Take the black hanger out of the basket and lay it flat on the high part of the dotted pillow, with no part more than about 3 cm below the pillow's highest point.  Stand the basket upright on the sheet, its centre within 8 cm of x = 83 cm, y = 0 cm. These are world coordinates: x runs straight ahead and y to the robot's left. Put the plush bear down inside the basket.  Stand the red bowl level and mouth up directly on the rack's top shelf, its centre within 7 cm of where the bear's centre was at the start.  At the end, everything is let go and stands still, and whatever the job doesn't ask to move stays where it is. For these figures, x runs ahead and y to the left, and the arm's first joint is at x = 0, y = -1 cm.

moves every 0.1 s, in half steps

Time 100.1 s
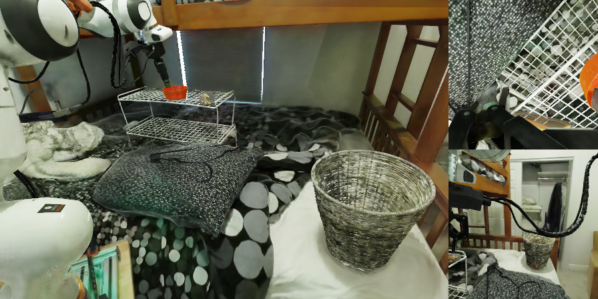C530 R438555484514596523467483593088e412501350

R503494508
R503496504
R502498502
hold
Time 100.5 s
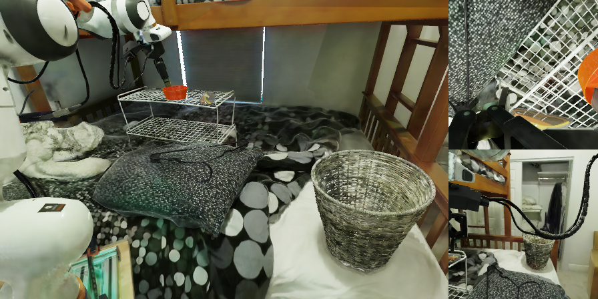C530 R439555485516596524468482593088e411501350

hold
hold
hold
hold
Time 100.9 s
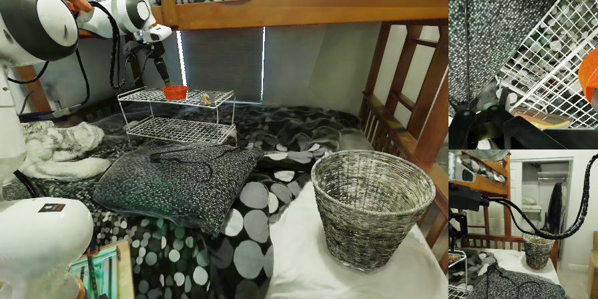C530 R439555485516596524468482593088e411501350

hold
hold
hold
hold
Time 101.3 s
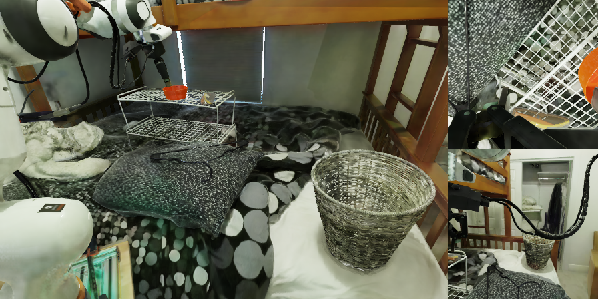C530 R439555485516596524468482593088e411501350

hold
hold
hold
hold
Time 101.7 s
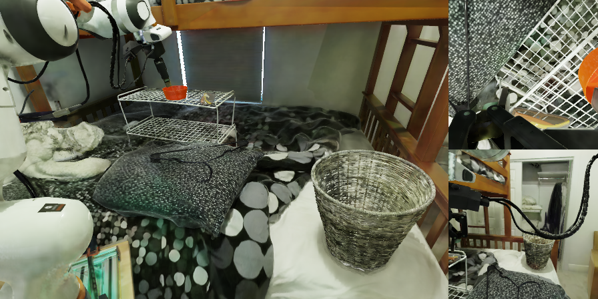C530 R439555485516596524468482593088e411501350

done
